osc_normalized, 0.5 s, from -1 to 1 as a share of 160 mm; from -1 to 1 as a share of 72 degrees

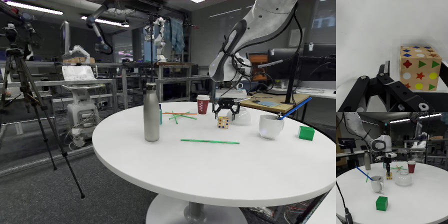R 625 -95 43, -1 -3 -100, 73 68 -3, 74. Camera 85 620 312, 81 -52 -26, -54 -84 1

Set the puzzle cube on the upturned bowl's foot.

[0.000, 0.000, -0.002, 0.000, 0.003, 0.002, -0.63]
